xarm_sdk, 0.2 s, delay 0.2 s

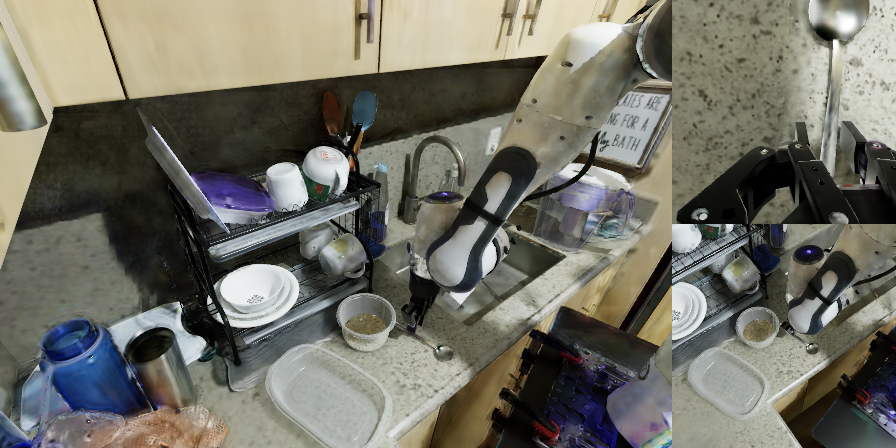R 440 57 30, 1 9 -100, 3 100 9, 27. Camera 212 598 659, 57 -64 -52, -75 -66 -1
arm.set_servo_cartesian([439.9, 57.1, 30.3, 174.9, 0.6, 178.3])
arm.set_gripper_position(270)

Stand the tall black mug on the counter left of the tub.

arm.set_servo_cartesian([437.4, -21.4, 66.9, 176.0, 0.3, 184.4])
arm.set_gripper_position(340)
